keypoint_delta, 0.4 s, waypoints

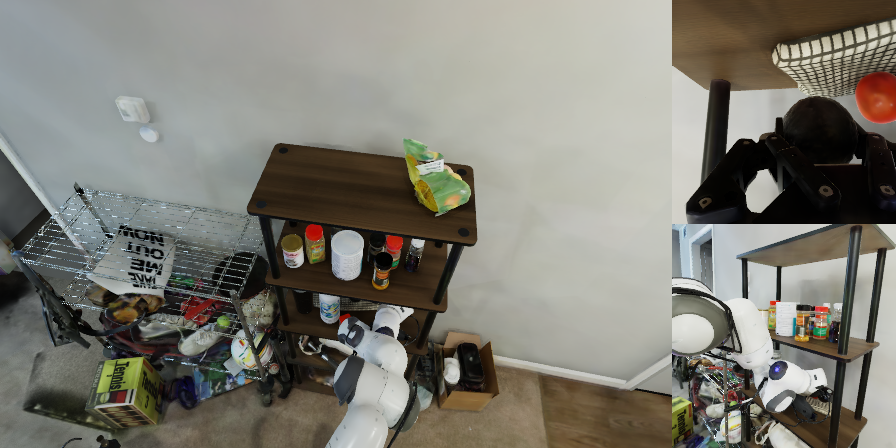R 224 1384 800, 22 57 79, -96 -1 27, 60. Camera 1469, 0 76 65, 100 0 0

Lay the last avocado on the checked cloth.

R495524520490504501498506494
